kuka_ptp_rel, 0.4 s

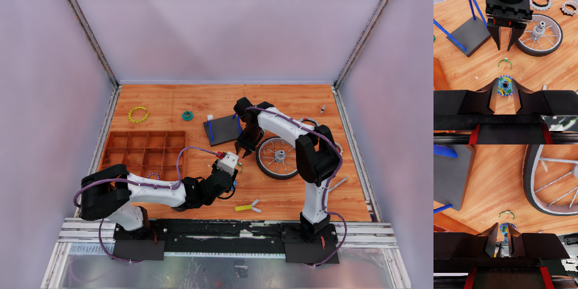R joints 33 112 87 -59 -2 66, 296 -70 68, 5 9 -99, -54 -83 -10, 23. L joints -73 85 36 16 -38 -21, 196 -14 89, 78 -45 -44, -50 -86 -1, 34. Camera -181 8 936, 51 3 -86, 2 -100 -2

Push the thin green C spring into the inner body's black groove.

R: PTP_REL {A1 -0.03, A2 1.76, A3 -0.32, A4 1.22, A5 0.10, A6 1.43}
R: GRIP(22.9)
L: GRIP(34.6)
